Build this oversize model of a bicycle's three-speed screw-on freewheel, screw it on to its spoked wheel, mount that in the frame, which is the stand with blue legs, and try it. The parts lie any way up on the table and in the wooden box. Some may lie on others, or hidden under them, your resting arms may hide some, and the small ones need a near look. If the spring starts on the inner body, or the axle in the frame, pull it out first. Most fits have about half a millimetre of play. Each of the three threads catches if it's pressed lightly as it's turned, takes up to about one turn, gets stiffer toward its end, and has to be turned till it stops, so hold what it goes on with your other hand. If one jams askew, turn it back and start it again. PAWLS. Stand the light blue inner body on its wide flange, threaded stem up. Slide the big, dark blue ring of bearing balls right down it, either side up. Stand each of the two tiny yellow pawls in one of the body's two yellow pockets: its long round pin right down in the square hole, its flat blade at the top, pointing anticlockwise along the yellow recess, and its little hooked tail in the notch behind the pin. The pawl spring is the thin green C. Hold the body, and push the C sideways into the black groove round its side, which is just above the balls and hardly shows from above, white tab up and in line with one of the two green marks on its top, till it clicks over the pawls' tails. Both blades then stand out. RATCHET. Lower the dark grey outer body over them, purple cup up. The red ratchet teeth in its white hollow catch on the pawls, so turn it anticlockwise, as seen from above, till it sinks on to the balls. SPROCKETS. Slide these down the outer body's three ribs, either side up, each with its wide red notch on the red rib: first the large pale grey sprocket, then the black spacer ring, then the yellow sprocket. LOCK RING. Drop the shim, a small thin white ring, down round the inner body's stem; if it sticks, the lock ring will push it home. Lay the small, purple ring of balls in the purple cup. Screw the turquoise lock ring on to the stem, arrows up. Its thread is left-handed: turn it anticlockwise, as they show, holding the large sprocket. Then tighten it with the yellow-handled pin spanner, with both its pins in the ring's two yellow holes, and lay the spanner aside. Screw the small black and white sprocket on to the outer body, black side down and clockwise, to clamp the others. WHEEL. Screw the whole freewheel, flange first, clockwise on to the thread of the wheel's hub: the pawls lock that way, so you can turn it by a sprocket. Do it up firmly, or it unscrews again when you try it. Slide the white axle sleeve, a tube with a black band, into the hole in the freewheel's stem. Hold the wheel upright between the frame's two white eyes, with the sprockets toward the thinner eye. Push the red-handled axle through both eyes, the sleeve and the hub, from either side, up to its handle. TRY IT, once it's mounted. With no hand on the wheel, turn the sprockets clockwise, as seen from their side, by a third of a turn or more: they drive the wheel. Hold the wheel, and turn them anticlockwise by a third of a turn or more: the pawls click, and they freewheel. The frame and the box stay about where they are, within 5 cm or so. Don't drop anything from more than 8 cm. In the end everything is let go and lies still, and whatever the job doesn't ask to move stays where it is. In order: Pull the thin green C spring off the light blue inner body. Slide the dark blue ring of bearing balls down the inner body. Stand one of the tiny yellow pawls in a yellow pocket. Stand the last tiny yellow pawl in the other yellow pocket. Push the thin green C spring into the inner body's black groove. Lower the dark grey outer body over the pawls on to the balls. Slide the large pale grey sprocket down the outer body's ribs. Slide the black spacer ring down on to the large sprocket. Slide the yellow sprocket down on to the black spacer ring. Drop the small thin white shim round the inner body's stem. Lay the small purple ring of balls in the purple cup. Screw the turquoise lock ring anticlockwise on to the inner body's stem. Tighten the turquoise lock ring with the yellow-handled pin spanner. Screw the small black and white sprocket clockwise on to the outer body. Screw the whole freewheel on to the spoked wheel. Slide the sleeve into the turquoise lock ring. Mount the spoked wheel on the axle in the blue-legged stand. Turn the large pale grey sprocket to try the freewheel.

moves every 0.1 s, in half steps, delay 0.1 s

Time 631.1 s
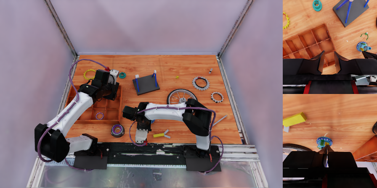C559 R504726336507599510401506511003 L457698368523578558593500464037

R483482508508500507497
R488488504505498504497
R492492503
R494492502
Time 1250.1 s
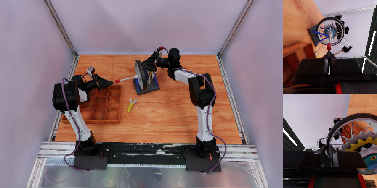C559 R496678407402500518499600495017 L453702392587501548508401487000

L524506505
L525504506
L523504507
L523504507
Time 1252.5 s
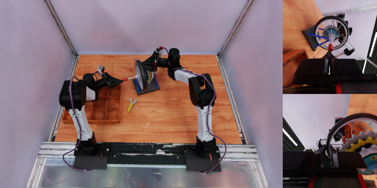C559 R496678407402500518499600495017 L467703396588502548509401488000

L524496515
L524498515
L524498515
L524498515
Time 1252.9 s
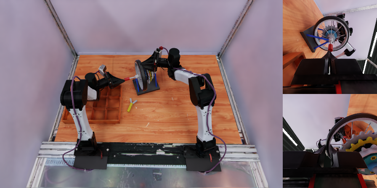C559 R496678407402500518499600495017 L470703397588502548509401487000

L525498513
L525496513
L524496512
L524496512
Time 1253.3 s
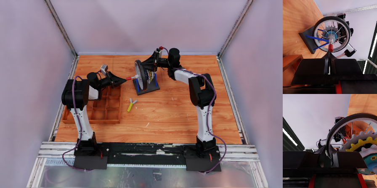C559 R496678407402500518499600495017 L473703398587502548509401487000

L524496512
L524498512
L525498513
L525498513
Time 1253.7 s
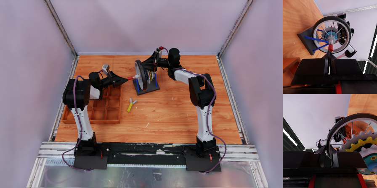C559 R496678407402500518499600495017 L475703399587502548509401487000

L525496513
L529496515
L532496516
L535496516
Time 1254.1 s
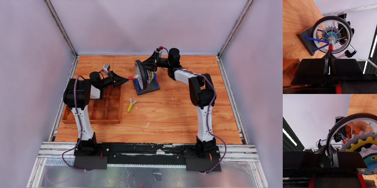C559 R496678407402500518499600496017 L476703399588502548509401488000

L540496520
L500500500500500500500
L500500500
L489500496
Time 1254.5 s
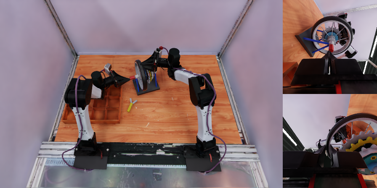C559 R496678407402500518499600496017 L478703400588502548509401488000

L496498495
L500498493
L500498493
L501498494
R500500500500500500517 L500498493
R500500500500500500517 L501498494
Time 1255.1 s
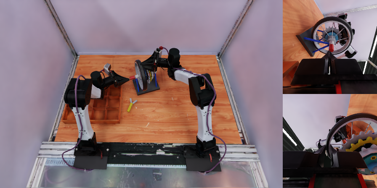C559 R496678407402500518499600496017 L477703400588502548509401488000

R500500500500500500516 L501498494
R500508500 L499496496
R500514500 L500496497
R500514500 L500494497
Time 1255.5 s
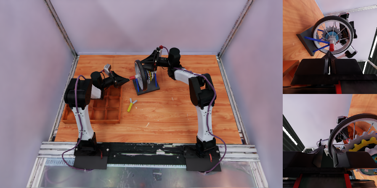C559 R496677407402498518497600497033 L477704399588503548509401489000

R500514500 L500492500
R527514499 L474492492
R553514500 L448492485
R576514500 L435488482504500499514
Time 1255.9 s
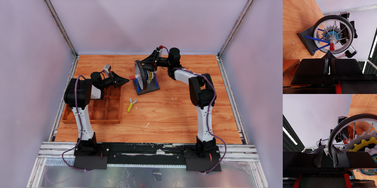C559 R496677406402498517498600497033 L476705398588503548509401490000

R594516501 L437480480504500499506
R588522490495502496510 L472466486506502498520
R575528473494504495510 L499458488503504498512
R549544449490504490526 L522448499499502496528
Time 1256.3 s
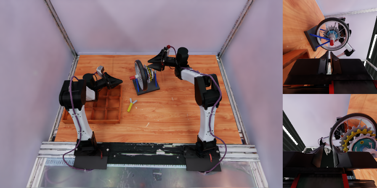C559 R509676407402499520498600496039 L466703397587503550509401490015

R532556437489504489520 L532444503495500494516
R523566445487506490533 L550436509488498491511
R520574460484508489520 L556430517484494489500
R518578474483510491513 L552428525484490489500
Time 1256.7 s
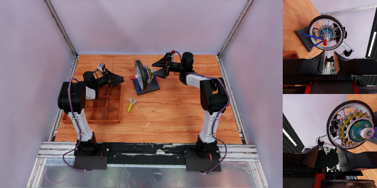C559 R513679397402502521501600494073 L471696395588501548507401489036

R513566487485510491500 L535442529485490491500
R512564493485512494500 L528452529487488493500
R512562496486514495500 L524460527485490494500
R512566496485514494500 L527462525485490494500
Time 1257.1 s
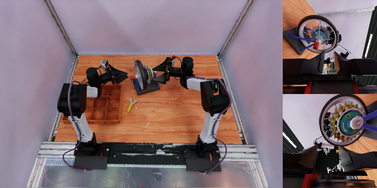C559 R514685393403506523504599490080 L476688397587500549504400492036

R512562499486512495500 L527458522490492493500
R510552500489512496500 L521460521492492493500
R510550500490510497500 L517466519494492495500
R510550500490510497500 L516468518494492495500
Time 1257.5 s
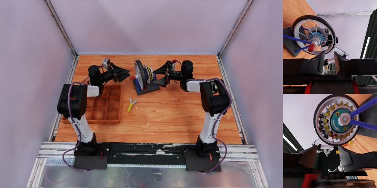C559 R515690392404508526505599486080 L479685398586500550502400496036

R511548501490510497500 L516466518494494495500
R510548500488510497500 L518464517496494495500
R510550500488508497500 L515464516496494495500
R508544501488508497500 L513470513498494497500
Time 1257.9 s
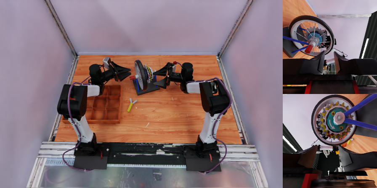C559 R515693392405509528505599486080 L481683399586500551501400499036

R508540504489506499500 L510474513498496497500
R508538504489506499500 L507476512
R507538502489506499500 L507478512
R507540502488506497500 L509480511
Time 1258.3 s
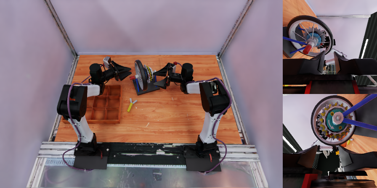C559 R515693392405509529505599486080 L481682399586501552501400499036

R508540501486504498500 L507480512
R507536502488504497500 L507482510
R504530502489502499500 L504488505
R502526503492502499500 L501494502
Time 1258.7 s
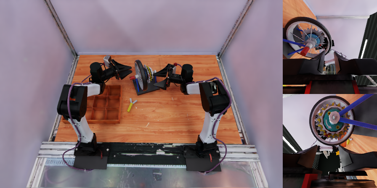C559 R516695391405510530505599484080 L482680400585500553500400499036

R501520502494500499500
R501510502
hold
R503496500
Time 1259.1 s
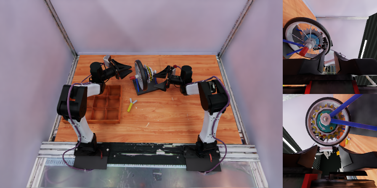C559 R516698391405512530506598480080 L482679401585500553500400500036

R503496500
R501496502
R500496500
R499496498
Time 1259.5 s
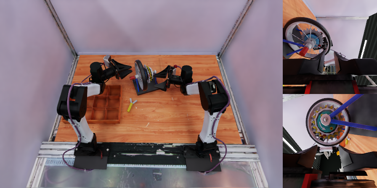C559 R516698392406511531506598480080 L482679401585500553500400500036

R499496498
R499496498
R499496498
R499496498
R499496498
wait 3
R489500509497500500500
R481502517
R482502519496500498500
R477504523
R472512516492500499500
R471516515492500499500
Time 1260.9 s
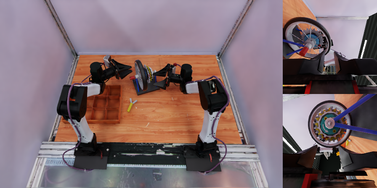C559 R515697394405511531505598482080 L482679401585500553500400500036

R476516511490500497500
R477512513492500499500
R477508515493502498500
R475510517493502498500
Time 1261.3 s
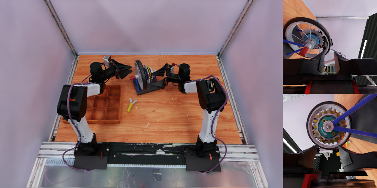C559 R513698395405511531506598482080 L482679401585500553500400500036

R474514515492500499500
R479514511492500499500
R483514508492500499500
R486510505492500499460
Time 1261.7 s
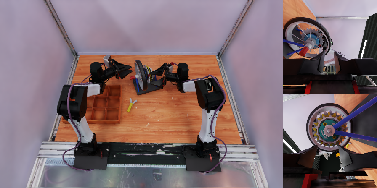C559 R511698397405511531506598482080 L482679401585500553500400500036

R488508504492500499460
R488506504493500500460
R489502506496502501460
R489502506496502501460
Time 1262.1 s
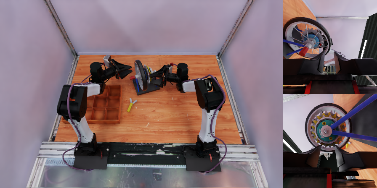C559 R511699397405512530506598480054 L482679401585500553500400500036

R489502506497502500460
R490502507
R490502507
R490502507
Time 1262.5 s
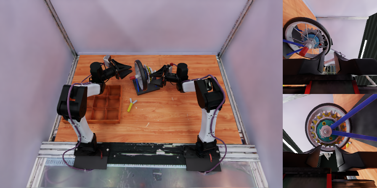C559 R511699397405512530506598479054 L482679401585500553500400500036

R492502506
R492502506
R492504506
R491504505
R492502506
R490498507484498495490
R489492509468494492490
R490488510456494489490
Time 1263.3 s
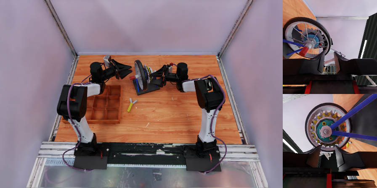C559 R511699397405513528507597476054 L482679401585500553500400500036

R490488510451500485490
R490486513450504481490
R490486513447506477490
R490488513446508476490
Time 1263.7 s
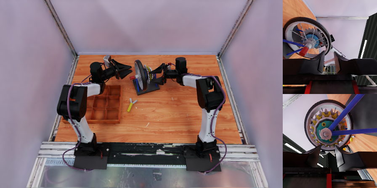C559 R510696398404523518512588455054 L482679401585500553500400500036

R491490515448508475490
R491490515451506475490
R491492515450504478490
R490494513453502478490
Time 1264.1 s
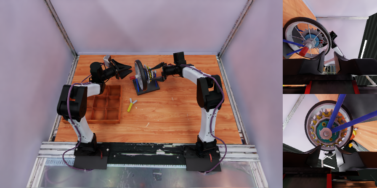C559 R509693400408536511520570432054 L482679401585500553500400500036

R490496513453502478490
R490496513456502479490
R490498513456500479490
R492500509469500483490
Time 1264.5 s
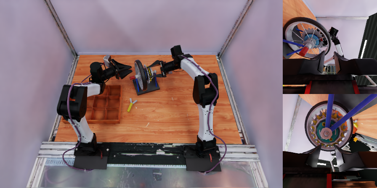C559 R509692402412547501525548416054 L482679401585500553500400500036

R493502508469500486490
R493502508469500486490
R493502508471500489490
R494504502482500493490
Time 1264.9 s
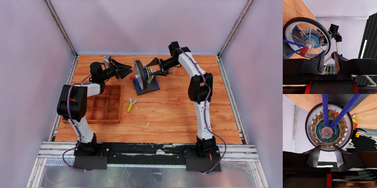C559 R508691405415553492528530409054 L482679401585500553500400500036

R496506498493500498490
R496506498
R496506498
R496506498
R496506498
R496506498
R496506498
R499504498
R499502498
R500500500500500500490
R503496500
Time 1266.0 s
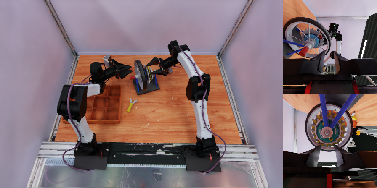C559 R508691405416554490528526408054 L482679401585500553500400500036

R503496500
R503496500
R503496500498500501507
R503496500
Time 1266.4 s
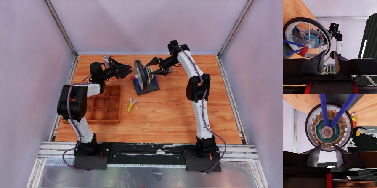C559 R508691405417555490528526408054 L482679401585500553500400500036

R503496500500500503514
R504494499
R504492499
R508492497497500502492
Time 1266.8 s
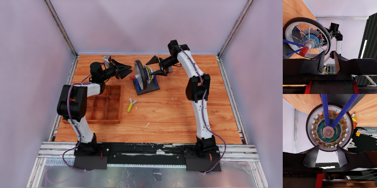C559 R508691405417555491528527408066 L482679401585500553500400500036

R509490495
R512488496
R520482493497500502518
R527480492495500504518
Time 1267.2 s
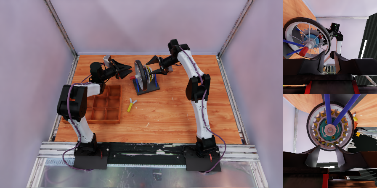C559 R508689406417555491528529409060 L482679401585500553500400500036

R530478490495498504525
R534470492496498505513
R533480484509500508509
R531498474516500511500
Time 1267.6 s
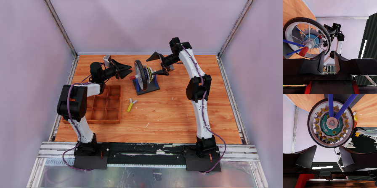C559 R510686406417555492529532410087 L482679401585500553500400500036

R524500466527500515500
R517464477550498519500
R515446486563498522500
R514454489563498522500
